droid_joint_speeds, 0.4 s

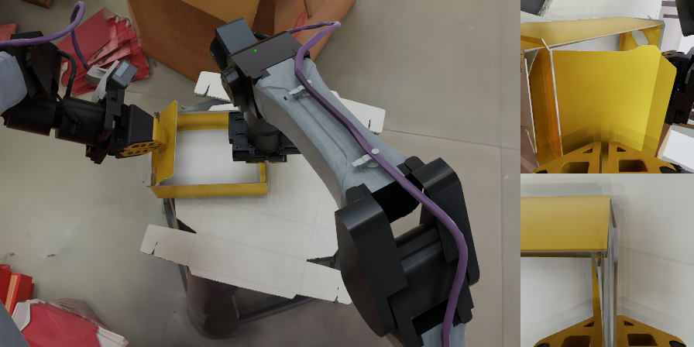R joints 33 140 118 -68 0 26, 393 28 24, 0 -1 -100, 12 -99 1, 3. L joints 14 124 84 -62 57 10, 381 182 80, 9 -84 -53, 13 -52 84, 0. Camera 118 7 700, 34 4 -94, 10 -99 0

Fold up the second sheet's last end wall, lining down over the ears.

[0.00, 0.00, 0.00, 0.00, 0.00, 0.00, 1.00, -0.02, 0.01, -0.05, 0.10, 0.00, -0.04, 1.00]
